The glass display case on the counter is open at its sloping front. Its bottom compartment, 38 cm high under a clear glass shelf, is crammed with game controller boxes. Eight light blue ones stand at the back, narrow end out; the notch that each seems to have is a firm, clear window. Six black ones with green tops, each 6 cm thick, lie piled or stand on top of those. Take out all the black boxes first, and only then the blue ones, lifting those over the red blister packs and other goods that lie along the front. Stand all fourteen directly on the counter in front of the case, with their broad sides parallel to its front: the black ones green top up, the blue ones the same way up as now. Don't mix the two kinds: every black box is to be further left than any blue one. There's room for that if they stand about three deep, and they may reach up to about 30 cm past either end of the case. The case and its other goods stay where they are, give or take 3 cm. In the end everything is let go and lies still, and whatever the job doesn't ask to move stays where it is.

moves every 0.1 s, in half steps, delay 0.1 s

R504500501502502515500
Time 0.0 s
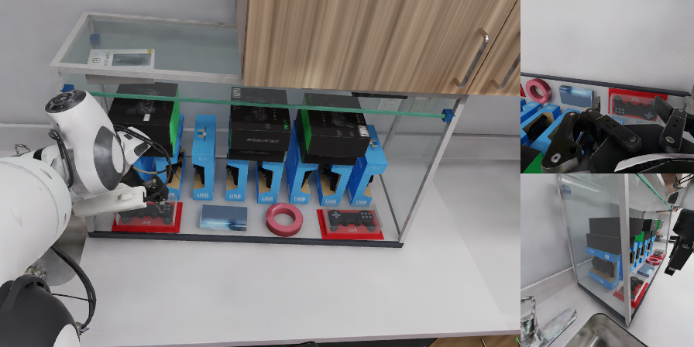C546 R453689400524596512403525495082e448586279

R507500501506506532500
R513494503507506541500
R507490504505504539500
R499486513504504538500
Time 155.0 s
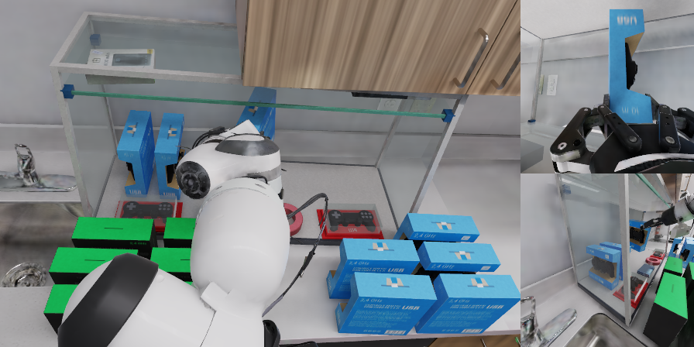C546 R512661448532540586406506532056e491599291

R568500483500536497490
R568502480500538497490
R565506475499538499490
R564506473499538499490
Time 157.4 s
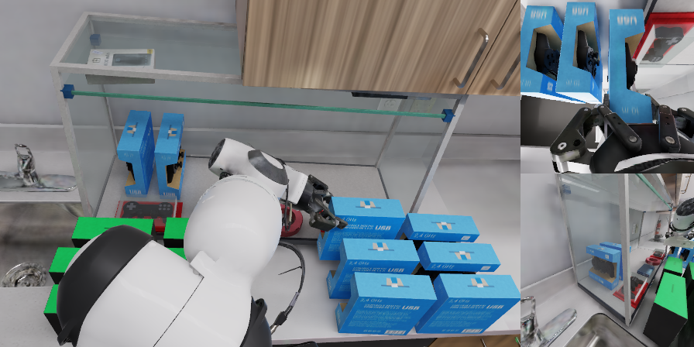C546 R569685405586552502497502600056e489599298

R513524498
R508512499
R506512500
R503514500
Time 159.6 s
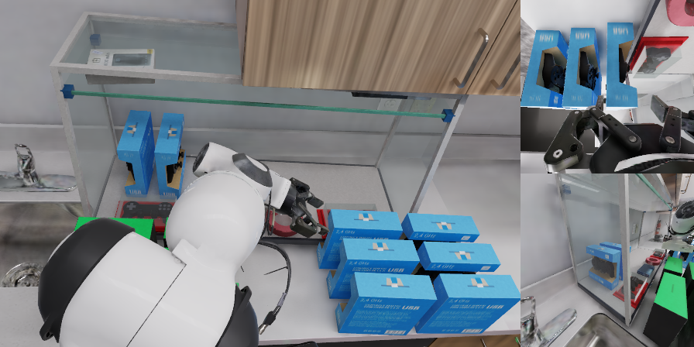C546 R558689406583555503495502600074e484597300

R441494528495488512500e466486502
R441496528494486513500e468486503
R440496532494484513500
R441498531494482513500
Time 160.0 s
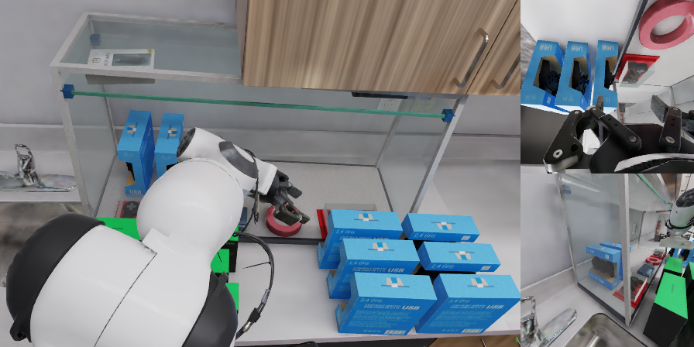C546 R545688412577563509485505599074e479595300

R444500530494480513500
R442500529495480512500
R441500528495478512500
R439498526495476512500
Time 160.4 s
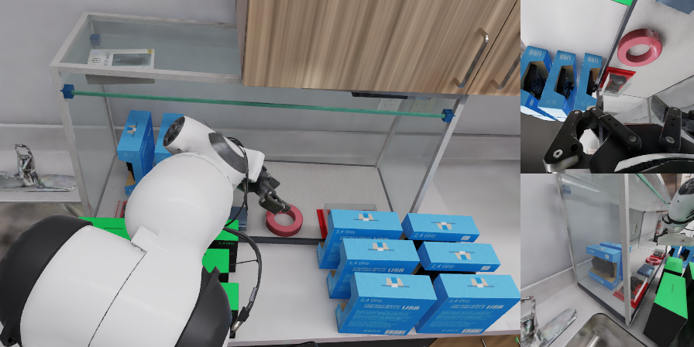C546 R533688419569570518470506595074e477594299

R442496526495476512500
R441496525495474509500
R436498524495472509500e478490494
R436498521498470509500e478490491
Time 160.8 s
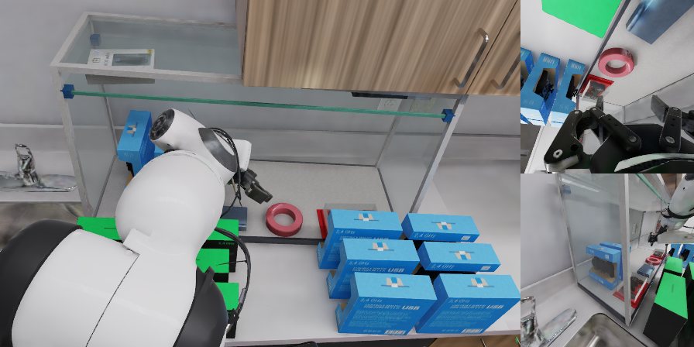C546 R520687425560575527451507587074e476593298

R437494517498470506500
R434492514498468506500
R436490512500466506500
R437490511503466505500
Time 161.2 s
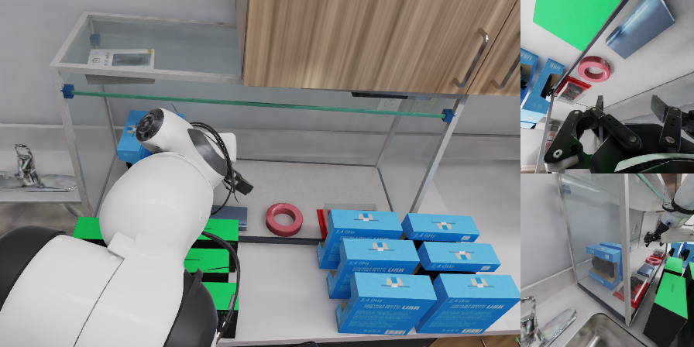C546 R506686430548578539432505573074e475592295

R437490505504466504500
R435488504504464504500
R436486503506464502500
R435488501507464501500
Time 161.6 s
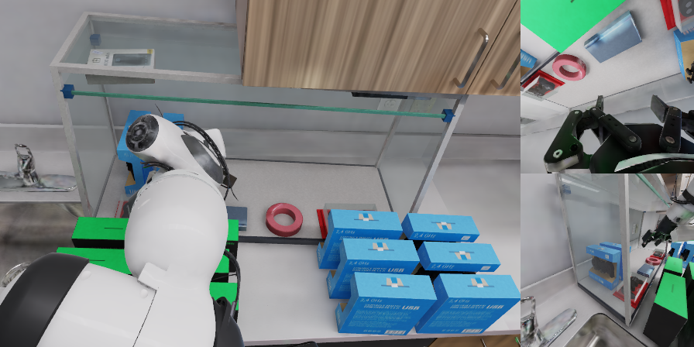C546 R492683432534578552415501553074e482594289

R432488501508466499500
R434488503511466499500
R437490505511466499500
R437492508511466499500
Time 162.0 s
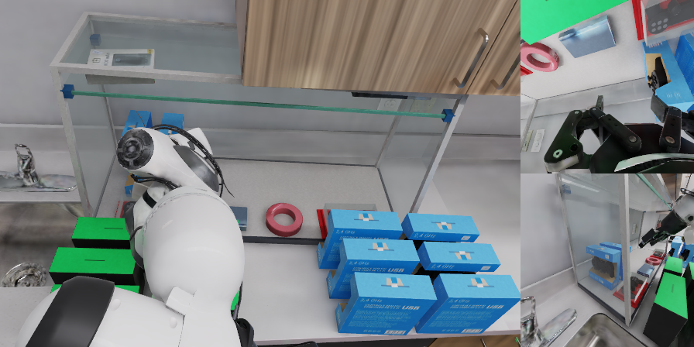C546 R477681432518574565404498529074e488596285

R465496506506482500500
R469498510506486500500
R464496514507482495500
R459498517508480497500
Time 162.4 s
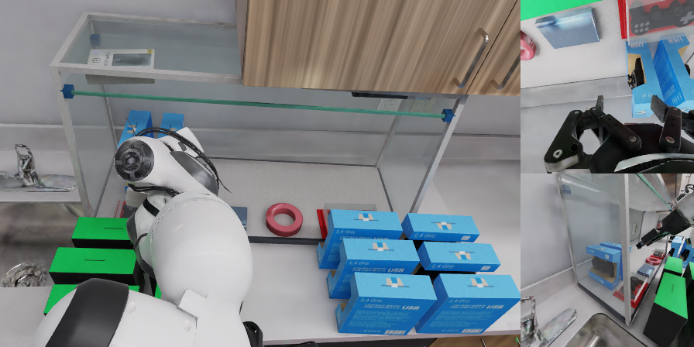C546 R468679434508570571401498513074e490597286

R482500511504490498500
R487500512503494500500
R484500512504492498500
R480500514504492498500
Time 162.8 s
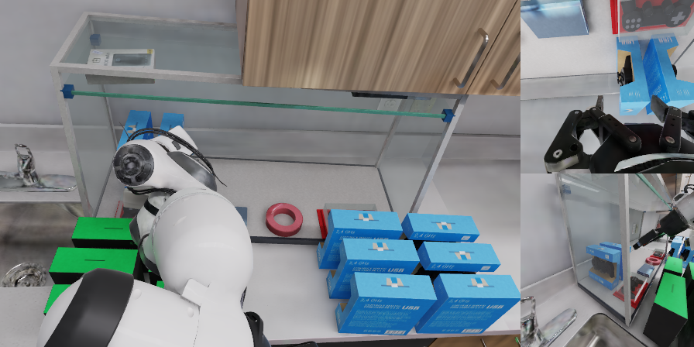C546 R463679436502568573400498505074e490598289

R489500512503494497500
R491500510
R489502509501494499500
R488502511503494500500
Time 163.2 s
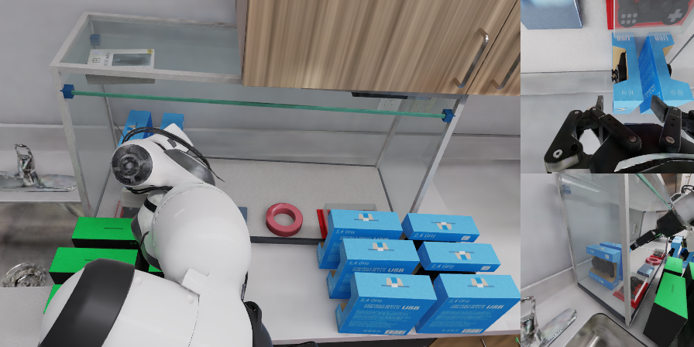C546 R460679438500567574400500500074e490598291

R489502509503494500500
R495500506
hold
Re493496502
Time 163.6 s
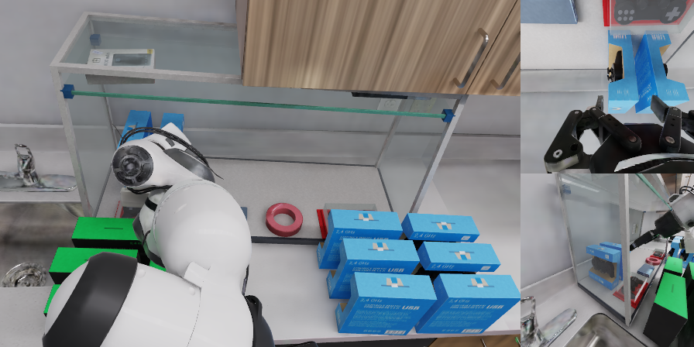C546 R458679440498566575400500497074e490598293

Re493496502
hold
hold
hold
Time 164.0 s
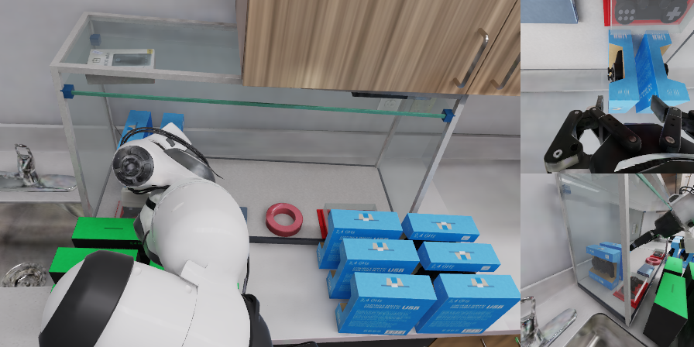C546 R458679440498566575400500497074e489598294

hold
R501514517
R503530532
R500538545
R498534544
R501530538
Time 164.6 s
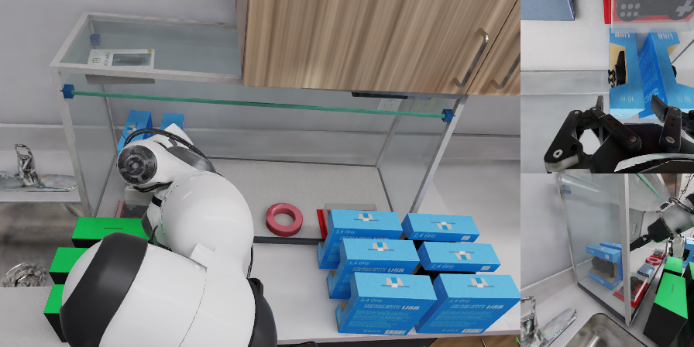C546 R458685446498566575400500497074e491601301

R501526533
R500514518501502499460
R499508510501502499460
R500502503500500500460
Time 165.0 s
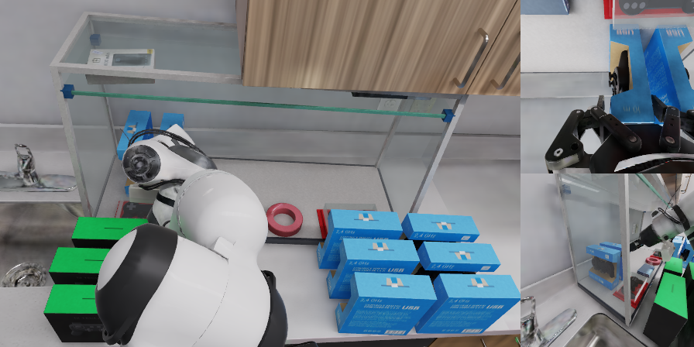C546 R458690451498566575400500498067e495606307

R500500503500500500460
R510482498504502498460
R521464494508504497460
R533442489512508495460
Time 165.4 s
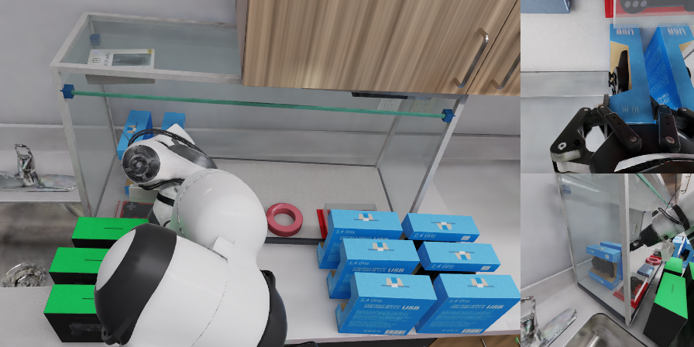C546 R460688451500565576400501499056e494605306

R533440487512508495490
R516464490508504497490
R503488497
hold
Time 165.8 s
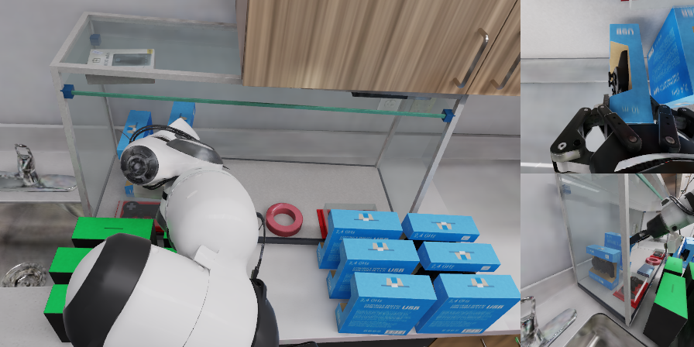C546 R465679449504560580400503503056e491601300

hold
R500496503
R500496503
hold
hold
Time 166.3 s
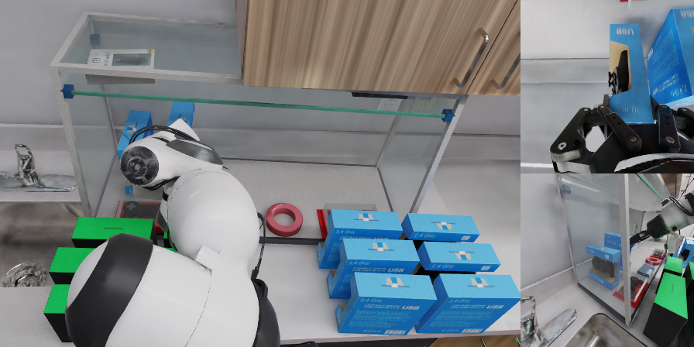C546 R465679449504560580400503503056e491601300

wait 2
R515476495504506498490
R532454488510510495490
R545444479511514491490
R544454475509516492490
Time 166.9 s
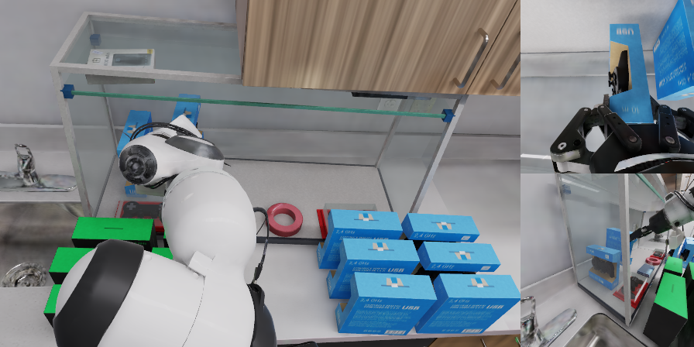C546 R469673448509556583400505508056e490599296

R545460473508518494490
R548460473508520494490
R553470467505522491490
R550474464505524491490
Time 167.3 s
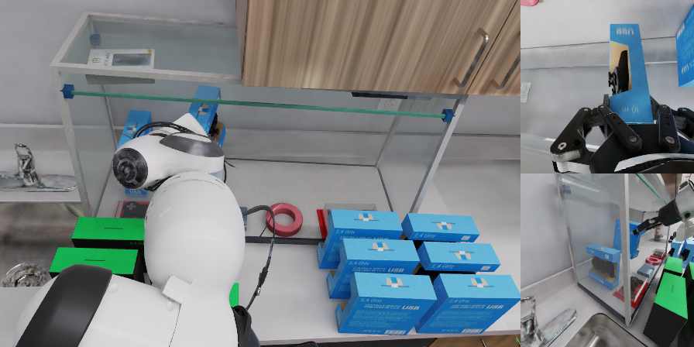C546 R480664444523550584403509522056e486596287

R549480460504526493490
R551484457504526493490
R552488453501528493490
R548490452501528493490
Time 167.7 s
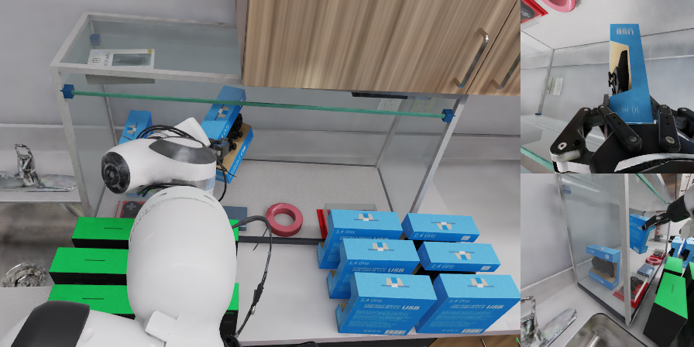C546 R491659436542545579409513540056e485594279

R544492448498530493490
R543494445498530493490
R542496444498530493490e502504467
R540496442500528494490e505506470
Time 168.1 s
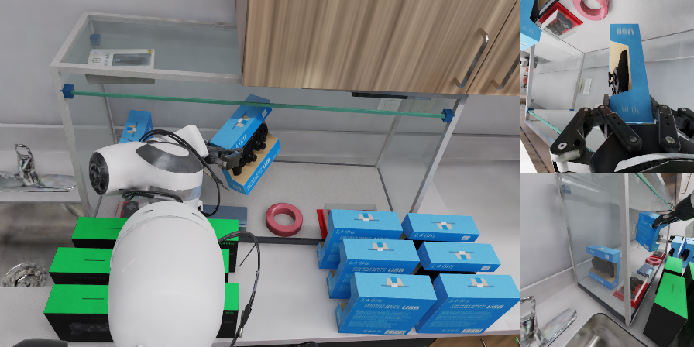C546 R501656426560542568421517559056e484594272

R537498440500528494490
R534496437498528496490
R529498434498530496490
R524498433497530497490
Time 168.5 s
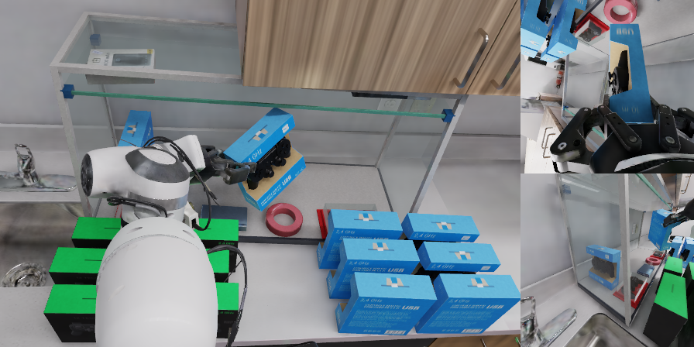C546 R509655414574539554436519574056e484595266

R518502431499530499490
R514504430499528501490e513510482
R508510427497528503490e517514483
R505516427498528506490
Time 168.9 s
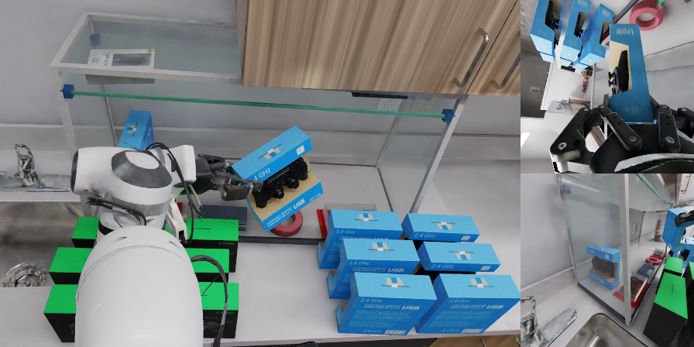C546 R514655400584539537453519586056e483596263

R504526435499528510490
R507534437501526511490
R514544445501524514490e514510493
R517550451502522515490e521512494
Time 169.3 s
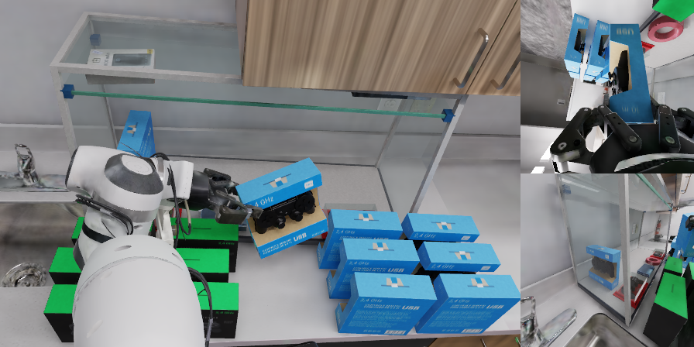C546 R515660387587545521470515594056e485597261

R519558461504520517490
R519562466504520517490
R520564472504518517490
R523564477504516517490
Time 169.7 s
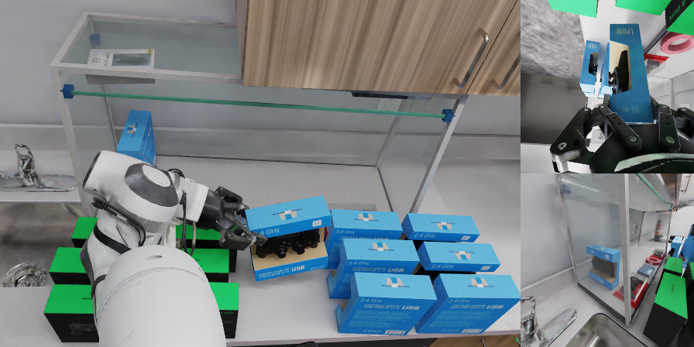C546 R520671379583555510484508598056e488599260

R524564481505514515490
R520564483505514512490e516508509
R511540491502508507490e512506508
R507534495500504506490
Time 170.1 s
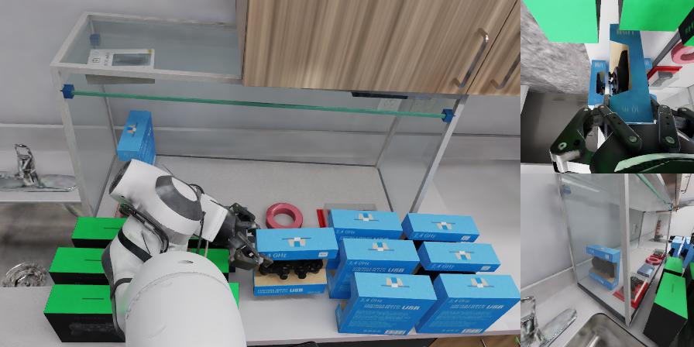C546 R524683376578563504494502600056e490600261

R509534492502504504490
R512542489500504506490
R507530495
R501520499499502501490
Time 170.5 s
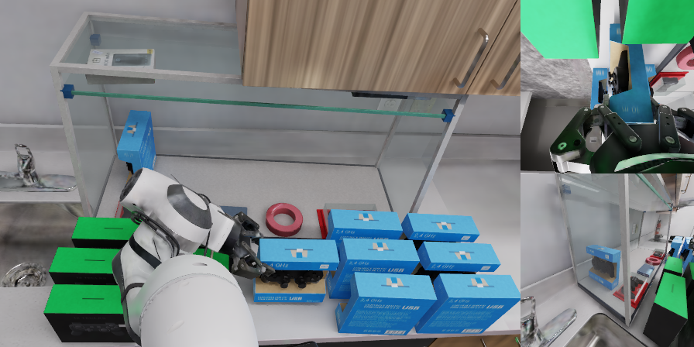C546 R526689375576565503496500600056e492601262

R499520499
R499522499
R500520497
R503518497
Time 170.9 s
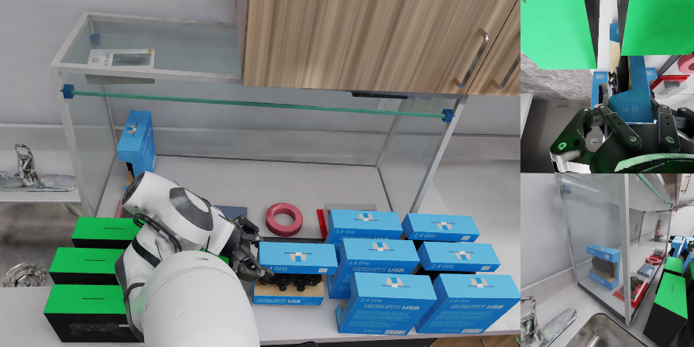C546 R526693375575566502497500600056e491600264

R500518497
R499514499
R499510499499500499518
R500506497499500499518
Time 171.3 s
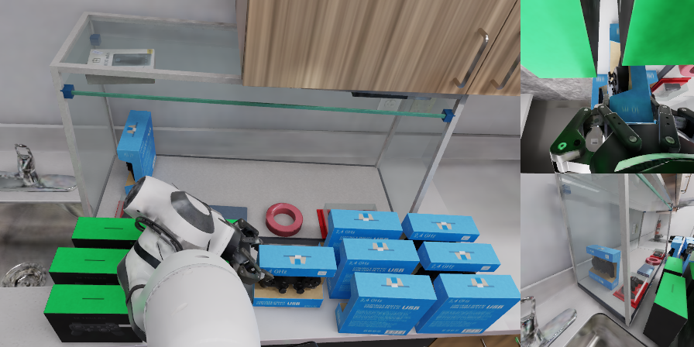C546 R526695375575566502497500600056e491600266

R501506496499500501518
R498506496499500501512
R498508496
R498508496
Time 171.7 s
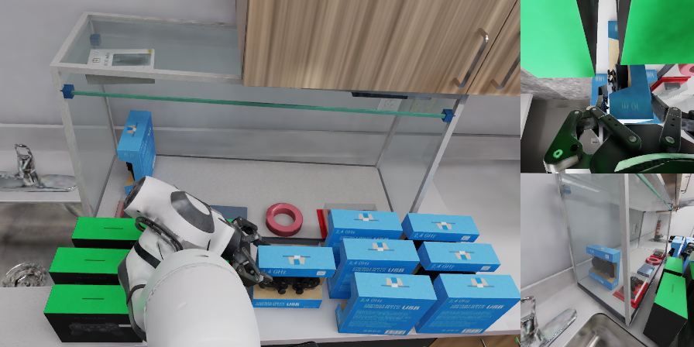C546 R526695375576565502497499600074e491600266

R500506497
hold
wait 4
R480482498
R460466497
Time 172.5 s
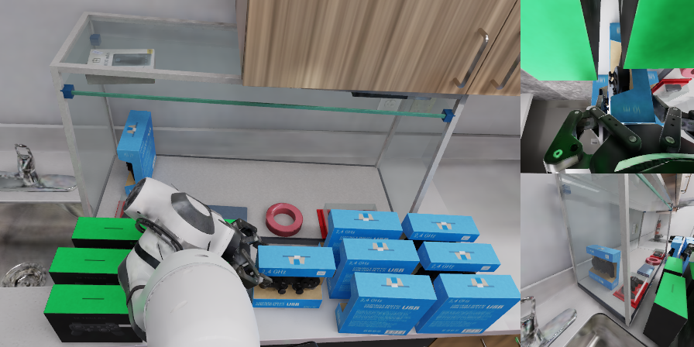C546 R526696375575566502497500600074e491599266

R443456498499498499500
R442464497500494497500
R441474506500490497500
R440478514501488496500
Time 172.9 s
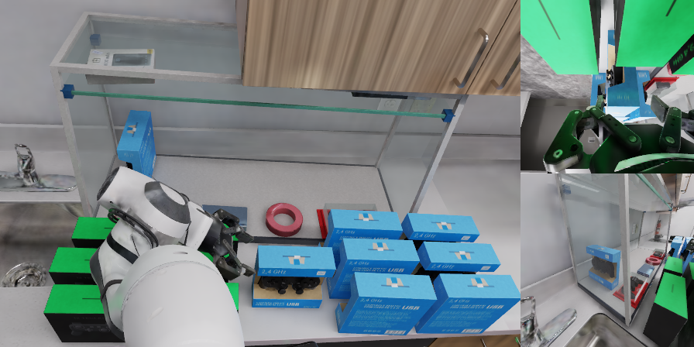C546 R515688376576565505494500600074e490599264

R443484525501486496500
R444488530501484496500
R447496533501482496500
R447496539502482494500
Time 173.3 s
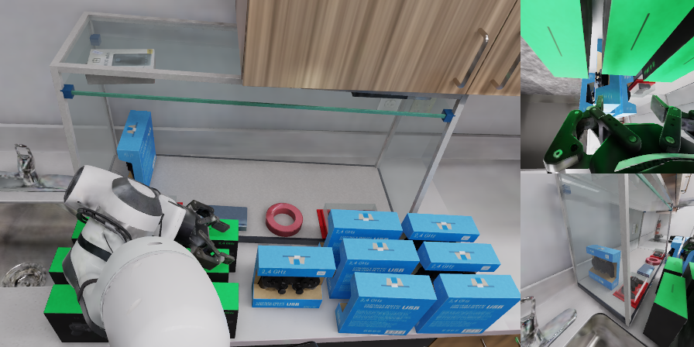C546 R503685381576563514482500598074e490599267

R449498540502480494500
R449500543502480494500e498494533
R453502544502480494500
R455504545502478494500
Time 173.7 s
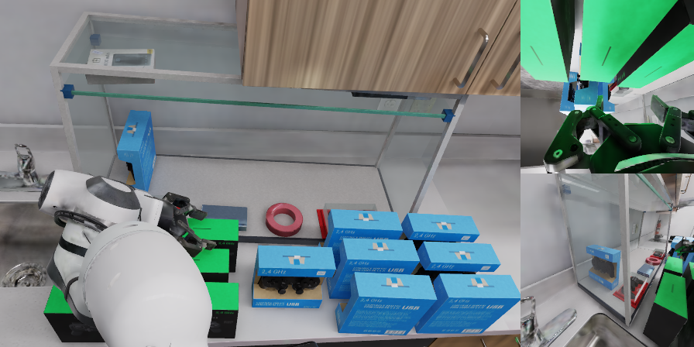C546 R491685390575560526468500595074e488597273

R453504547502476494500
R453502547501476496500
R453504547503476497500
R452504548503476497500
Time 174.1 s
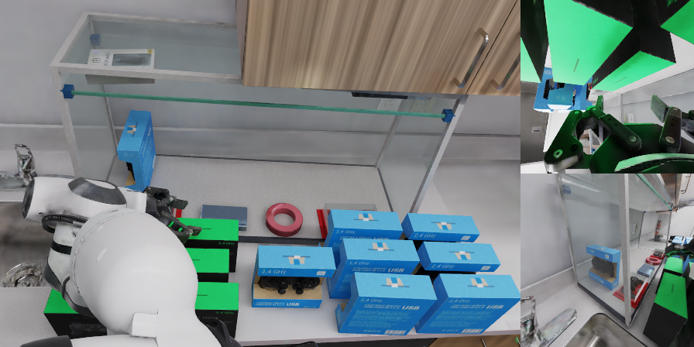C546 R481686399572558539452500587074e486595278

R453504547501474496500
R453502547500474497500e500500524
R453502547501472499500e506504521
R452502545501470499500
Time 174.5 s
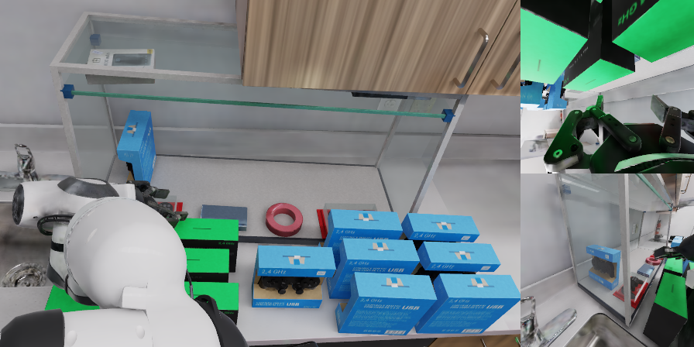C546 R470687409564556553436501577074e484594283

R450500544500468500500
R449498546499468499500
R449496546497466500500
R449496543499466501500
